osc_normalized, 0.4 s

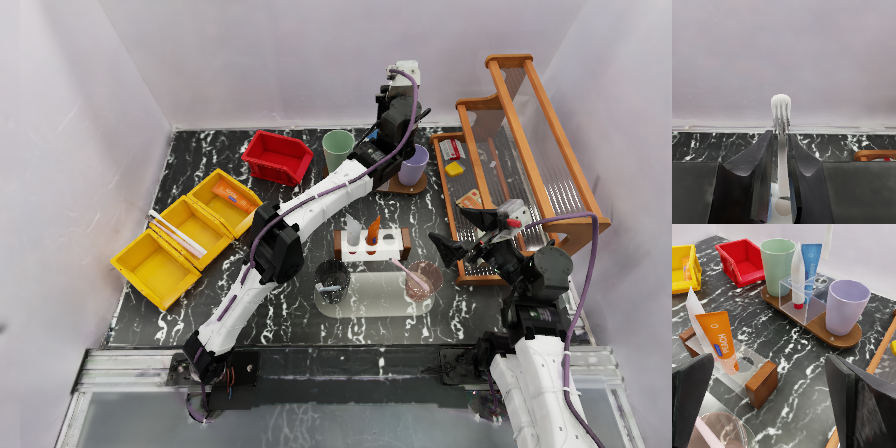R 245 -214 227, 80 60 5, 60 -80 -1, 90. L 538 -103 297, 100 2 2, 2 -100 2, 7. Camera -123 11 849, 51 2 -86, 0 -100 -2

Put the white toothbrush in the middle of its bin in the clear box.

[0.000, 0.000, 0.000, 0.000, 0.000, 0.000, -0.99, 0.008, 0.002, -0.069, 0.001, 0.004, -0.002, 1.00]
